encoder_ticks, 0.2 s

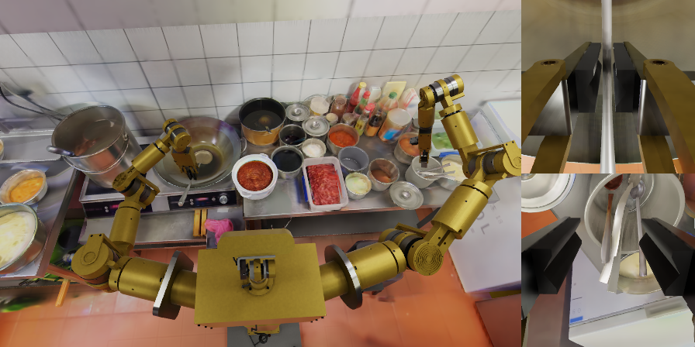R joints 35 34 -13 -60 71 123 -60, 433 -719 455, -6 -41 -91, 92 -38 11, 45. L joints 8 72 -25 -60 -71 107 -47, 529 305 261, 0 1 -100, -12 -99 -1, 9. Camera -181 -10 1428, 52 -1 -85, -5 -100 -2
2443,2439,1898,1370,2857,3442,1362,45,2138,2872,1766,1360,1240,3261,1513,9

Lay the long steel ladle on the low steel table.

2443,2439,1898,1370,2857,3442,1362,46,2126,2841,1743,1305,1224,3291,1527,0
